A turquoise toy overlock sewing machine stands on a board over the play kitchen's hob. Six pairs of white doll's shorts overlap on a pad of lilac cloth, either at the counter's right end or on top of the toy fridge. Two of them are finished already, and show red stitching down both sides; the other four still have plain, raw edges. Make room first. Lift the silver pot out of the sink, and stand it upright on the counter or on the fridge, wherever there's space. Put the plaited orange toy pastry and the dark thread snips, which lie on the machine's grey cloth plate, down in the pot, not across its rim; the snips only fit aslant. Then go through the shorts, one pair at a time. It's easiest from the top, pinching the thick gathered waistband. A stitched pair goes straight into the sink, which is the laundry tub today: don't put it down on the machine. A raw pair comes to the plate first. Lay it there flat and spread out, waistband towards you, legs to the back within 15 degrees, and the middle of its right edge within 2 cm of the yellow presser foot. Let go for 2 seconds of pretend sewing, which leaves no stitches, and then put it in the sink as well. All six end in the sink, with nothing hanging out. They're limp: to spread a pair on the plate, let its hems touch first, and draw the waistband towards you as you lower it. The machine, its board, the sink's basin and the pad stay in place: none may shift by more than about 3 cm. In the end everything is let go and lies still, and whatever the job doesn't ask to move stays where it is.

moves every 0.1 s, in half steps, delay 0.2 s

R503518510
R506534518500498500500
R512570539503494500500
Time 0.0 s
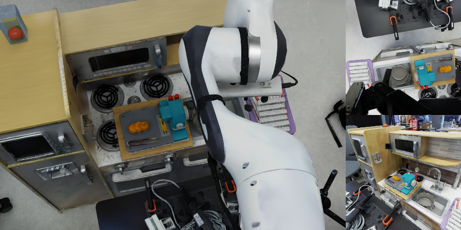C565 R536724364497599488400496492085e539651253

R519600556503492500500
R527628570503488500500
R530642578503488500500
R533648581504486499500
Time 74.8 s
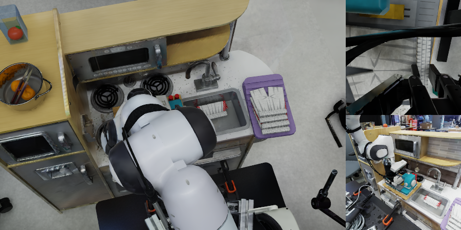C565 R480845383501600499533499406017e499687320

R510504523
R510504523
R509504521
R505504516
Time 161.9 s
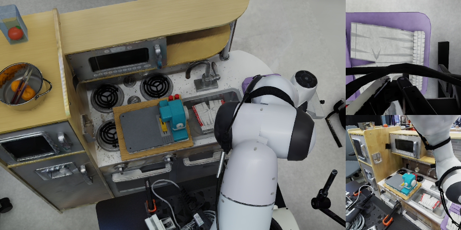C565 R602851402500600500516500401042e552704337

R505556514
R509554518
R511544524
R514536525507502499500
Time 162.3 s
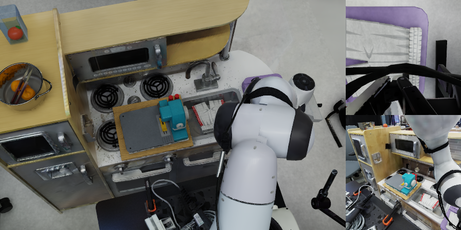C565 R600856400500600497517498401042e553706338

R514526525507504499500
R514522525507504499500
R514520525507504499500
R511520524506502501500
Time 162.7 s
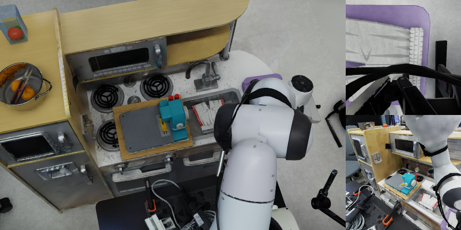C565 R600858400500600497517497401042e553708338

R510520520
R508516514
R505510509
R501504504
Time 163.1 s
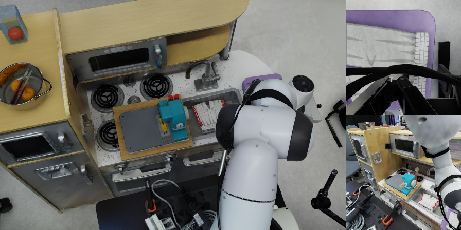C565 R602860403500600499516499401042e554710338

hold
R497496500
R498498497
R498498497
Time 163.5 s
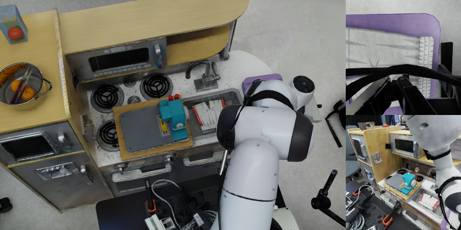C565 R602860404500600500515500401042e555712339

R498498497
R498498497
R498498497
R498498497
R498498497
R498498497
R498498497
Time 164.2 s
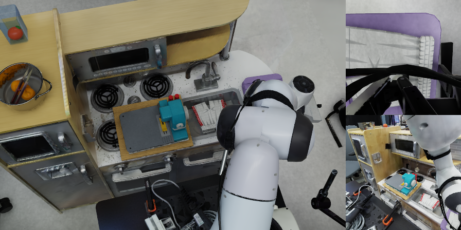C565 R602860404500600500516500401042e555712339

R498498497
R498498497
R499498496
R499498496
R499496496500500500460
R499496496500500500460
R499496496500500500462
R499498493499500498471
R499500496500500500480
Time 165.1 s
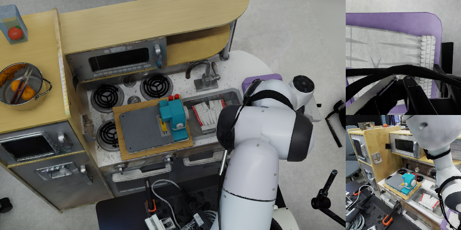C565 R602860404500600500516500401020e555711339

R499500498500500500483
R499500498500500500483
R499500498500500500483
hold
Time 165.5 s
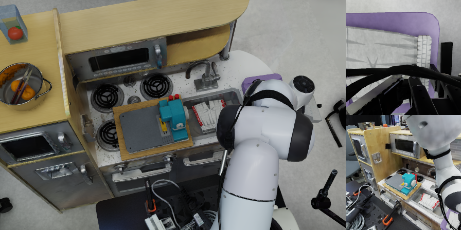C565 R602860404500600500516500401018e555711339

hold
hold
hold
hold
